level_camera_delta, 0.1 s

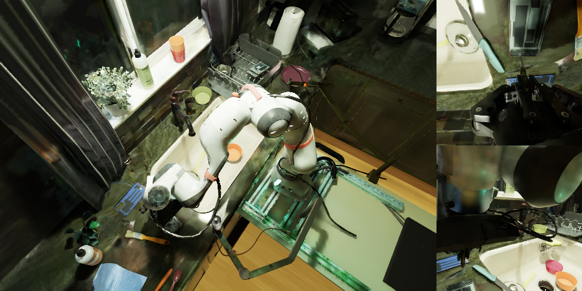R -295 1077 367, -31 91 27, -66 0 -75, 19. Camera 1182, 0 85 52, 100 0 0

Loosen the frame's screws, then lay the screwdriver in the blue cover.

R500506500500500500481
